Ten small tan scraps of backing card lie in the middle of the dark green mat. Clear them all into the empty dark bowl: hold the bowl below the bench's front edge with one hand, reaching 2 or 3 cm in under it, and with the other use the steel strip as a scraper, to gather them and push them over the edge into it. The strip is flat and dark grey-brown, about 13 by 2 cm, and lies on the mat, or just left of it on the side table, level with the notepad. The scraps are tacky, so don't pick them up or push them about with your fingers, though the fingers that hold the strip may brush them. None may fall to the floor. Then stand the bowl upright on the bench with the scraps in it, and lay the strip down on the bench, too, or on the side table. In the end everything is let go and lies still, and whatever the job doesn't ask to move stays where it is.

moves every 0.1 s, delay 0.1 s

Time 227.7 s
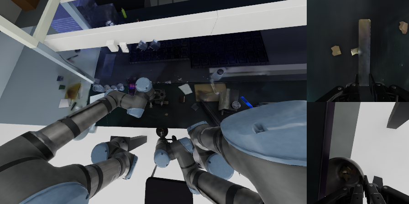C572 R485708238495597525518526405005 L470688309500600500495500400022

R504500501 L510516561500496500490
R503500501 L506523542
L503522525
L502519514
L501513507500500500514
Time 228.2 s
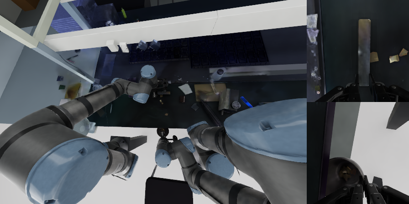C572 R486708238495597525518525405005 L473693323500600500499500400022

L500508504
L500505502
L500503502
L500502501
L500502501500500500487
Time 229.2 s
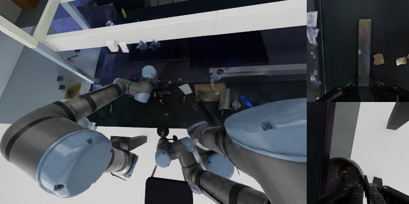C572 R486708238495597525518525405005 L473695324500600500499500400023

hold
L500500493
L500500486500501500500
L500500478
L501499473500502500500
L502499469
L502499468
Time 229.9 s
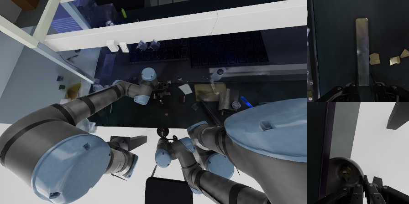C572 R486708238495597525518525405005 L472695319500600500498500400023

L502499467
L501499467
L501499466
L501499466
L501500466
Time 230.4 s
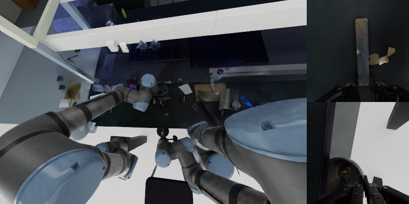C572 R486708238495597525518525405005 L472695310500600500497500400023

L501500466
L501500466
L501500467
L502499467
L502499466
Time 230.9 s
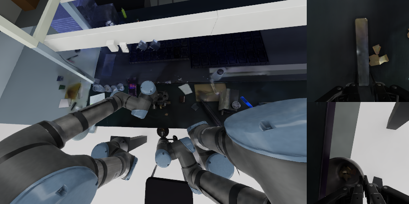C572 R486708238495597525518525405005 L472695300500600500497500400023

L502499466
L501500466
L501500466
L501500466
L501500466
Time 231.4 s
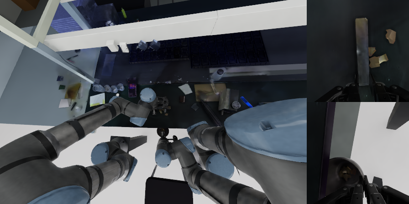C572 R486708238495597525518525405005 L472695290500600500497500400023

L501500467
L501500467
L501500467
L501500466
L501500466
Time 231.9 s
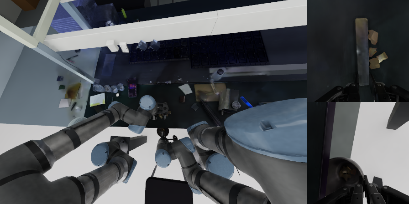C572 R486708238495597525518525405005 L472695281500600500497500400023

L501500466
L501499466
L501500467
L501500468
L500500476
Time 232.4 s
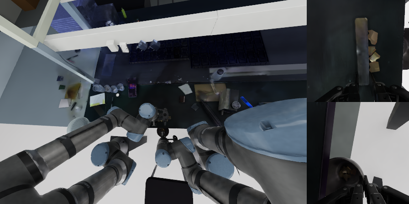C572 R486708238495597525518525405005 L472695271500600500497500400023

L500500483
L500500490
L500500494
L500500496
L500500498
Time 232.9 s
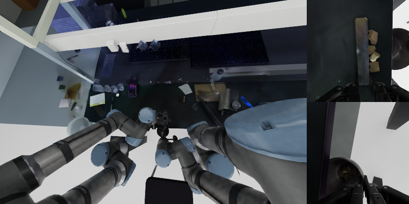C572 R486708238495597525518525405005 L472695267500600500497500400023

hold
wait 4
R501500500 L500500498500506500500
R502500500 L500500496500510500500
R503500501 L501500494500515500500
R504500501 L501500493500519500500
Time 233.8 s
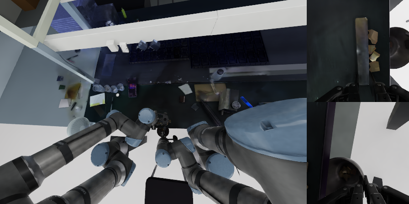C572 R486708238495597525518525405005 L472695266500600500492500400023

R503500501 L501500492500521500500
R502500500 L500500492500522500500
R500500500 L500500492500521500500
R497500500 L500500492500520500500
R491500499 L499500492500515500500
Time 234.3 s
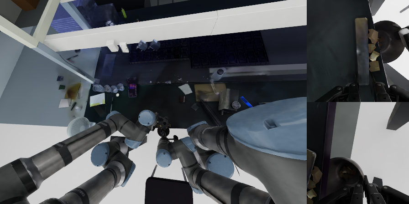C572 R487708238495597525518525405005 L472695264500600500471500404023

R485500499 L499500491500510500500
R480503499 L498500491500506500500
R477506499502500500495 L498500491
R479508499 L497500491
R481508499503500500495 L497500491
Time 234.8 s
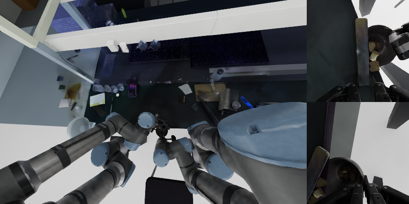C572 R482709238495597526518526405005 L471695261500600500463500407023

R484506500 L497500491500496500500
R487504500 L497500492500492500500
R490502500 L497500492500486500500
R493501500 L496500492500483500500
R495504500501500501495 L496500491500481500500
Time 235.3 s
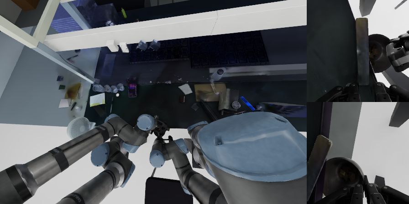C572 R479710238496596527518528406005 L470695258500600500470500405023

R496507499502500501495 L496500491500480500500
R497507499 L497500493500485500500
R498506499 L498500496500490500500
R499504500 L499500498500494500500
hold
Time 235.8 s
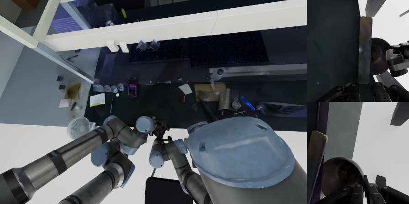C572 R478712238495596529518529406005 L469695256500600500485500401023

hold
hold
hold
hold
hold
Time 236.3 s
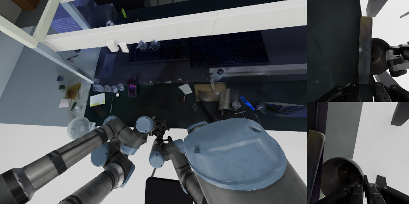C572 R478712238495595529518530406005 L469695256500600500487500401023

L500500505500498500500
L500500511500496500500
R500499491 L500500517500493500500
R500499483498500500495 L500499522500491500500
R500498472497500499495 L500499524500491500500
R500497463496500500495 L500499525501491500500
R500485463496500500495 L500499519501493500522
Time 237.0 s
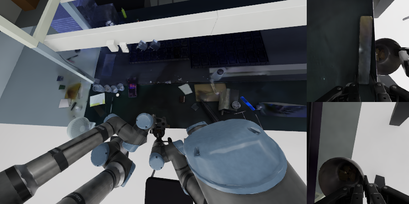C572 R478712234495596528518528406005 L470695261500600500494500400023

R500474465496500500495 L500499514501495500522
R500458475497500500495 L500491509500497500522
R500445484 L500483506500498500522
R500436492 L496468506500499500515
R500431497 L492455507
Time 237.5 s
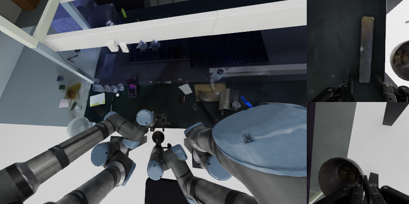C572 R477702226495597525518525405005 L470693264500600500498500400045

R502432511 L483449511500493499500
R504435523 L475447515500487500500
R508449544500499500495 L464451522500480500500
R510463560 L455456527500474500500
R512478573500498500495 L447460531500471500500
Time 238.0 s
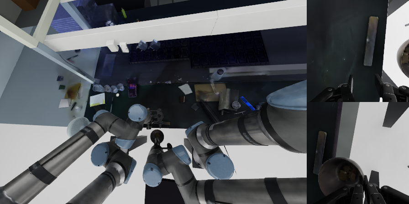C572 R479683232495597525519525405005 L463678269500600500510500401045

R513488580 L442463534500469500500
R514495584500497500495 L440465535500468500500
R514498586500497500495 L438465536501468500500
R515501584500497500495 L440467535501469500500
R514503581 L441468534501470500500
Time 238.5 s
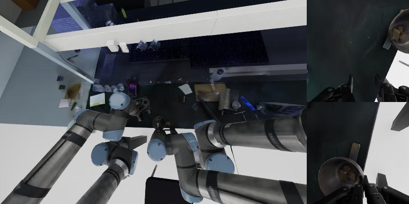C572 R483681256495597524521525406005 L446667280500600500542500409045

R511509564 L451473528500475500500
R508515548 L460479523500480500500
R505517530 L474486515500486500500
R503517517 L484491509500492500500
R503513509 L491495505500495500500
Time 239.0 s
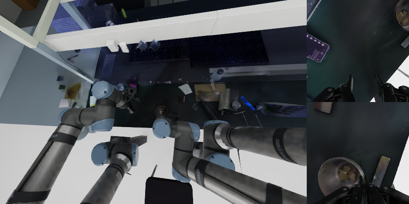C572 R486684272494597524522525406005 L434661287500600500561500421045

R502509504 L495497503
R501505502 L497498502
R501503501 L499498502
L499499501
hold
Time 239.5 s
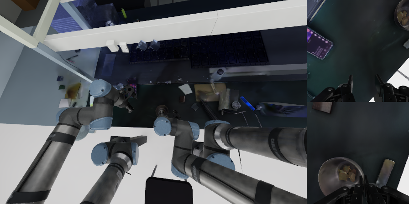C572 R486686273494597524522525406005 L433660288500600500563500422045

hold
hold
hold
R500500500500499500531
R500500500500499500531
R500500500500499500531
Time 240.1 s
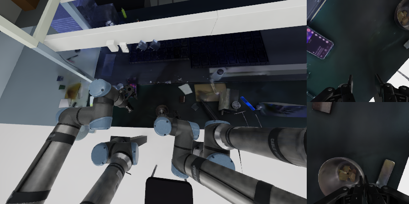C572 R487687273494597524523525406005 L433660288500600500563500422045

R500500500500500500531
R500493498500500500518
R501485496
R502472494
R502460492
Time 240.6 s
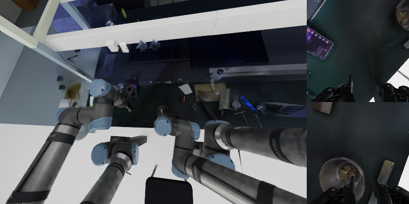C572 R487685273494597524523525406036 L433660288500600500563500422045

R507450495
R511443497
R518438503
R523435507
R522443509
